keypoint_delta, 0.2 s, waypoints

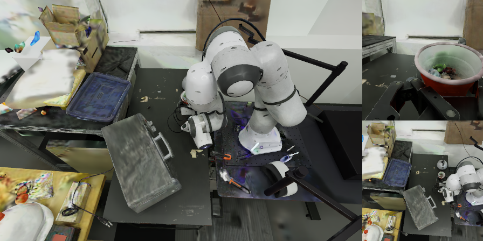R 31 829 727, -26 5 96, 97 1 26, 66. Camera 950, 0 83 56, 100 0 0

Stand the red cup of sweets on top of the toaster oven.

R503497500506490502498489498
